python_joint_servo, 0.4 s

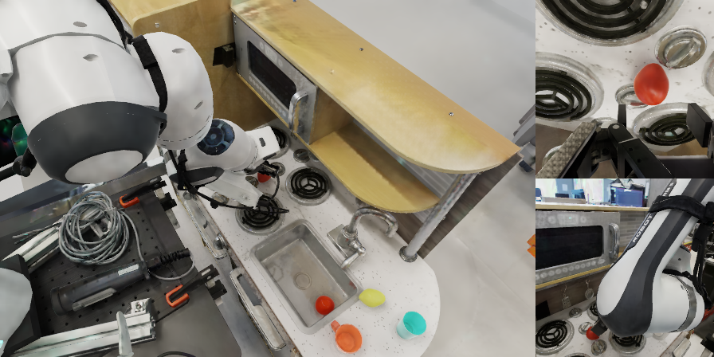R joints -17 61 26 -118 9 201 -52, 613 121 142, 41 27 -87, -55 84 0, 58. Camera 329 -398 912, 30 51 -81, 86 -51 0
arm.servo_j([-0.301, 1.067, 0.451, -2.061, 0.163, 3.511, -0.900])
arm.gripper.move(0.058)

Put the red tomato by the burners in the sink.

arm.servo_j([-0.298, 1.083, 0.450, -2.050, 0.158, 3.521, -0.900])
arm.gripper.move(0.059)
